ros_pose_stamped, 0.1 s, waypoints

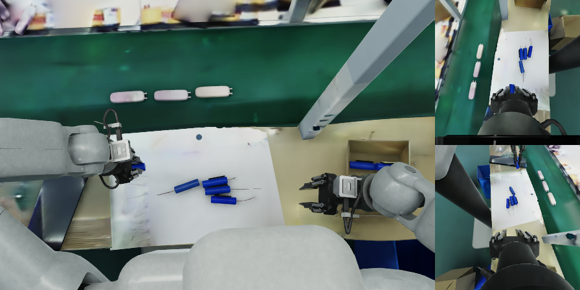R 193 -203 122, 3 43 -90, 100 -9 -1, 34. L 284 189 106, 3 -27 -96, -99 -13 0, 19. Camera 113 7 1321, 18 -1 -98, -4 -100 0
right_pose: {position: {x: 0.1930, y: -0.2025, z: 0.1215}, orientation: {x: -0.719, y: -0.658, z: -0.162, w: 0.152}}
right_gripper: {position: 0.0341}
left_pose: {position: {x: 0.2840, y: 0.1885, z: 0.1058}, orientation: {x: 0.744, y: -0.654, z: 0.102, w: 0.090}}
left_gripper: {position: 0.0188}

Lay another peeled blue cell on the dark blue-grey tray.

right_pose: {position: {x: 0.1939, y: -0.1920, z: 0.1170}, orientation: {x: -0.720, y: -0.657, z: -0.162, w: 0.153}}
right_gripper: {position: 0.0292}
left_pose: {position: {x: 0.2828, y: 0.2300, z: 0.1058}, orientation: {x: 0.725, y: -0.676, z: 0.097, w: 0.090}}
left_gripper: {position: 0.0000}
